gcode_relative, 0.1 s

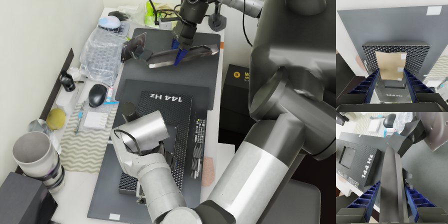R 360 -250 98, 28 49 -82, 49 -81 -32, 68. L 280 197 85, -4 -17 -99, 99 16 -6, 72. Camera 101 636 993, 18 -58 -80, -95 -30 0

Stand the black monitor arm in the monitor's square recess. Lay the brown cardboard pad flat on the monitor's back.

T1 G91 G1 X0.8 Y11.1 Z8.5 A2.1 B1.9 C-2.6 S26.8
T2 G91 G1 X-0.6 Y0.1 Z-1.7 A0.0 B0.0 C0.0 S61.5
